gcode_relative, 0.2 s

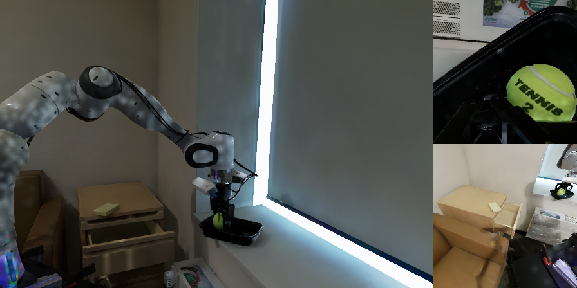R 591 -355 81, 1 -1 -100, 56 83 0, 67. Camera -371 -820 530, 88 45 -13, 46 -89 2

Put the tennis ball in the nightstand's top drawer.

G91 G1 X-4.0 Y13.1 Z44.1 A0.1 B-0.1 C3.0 S26.3
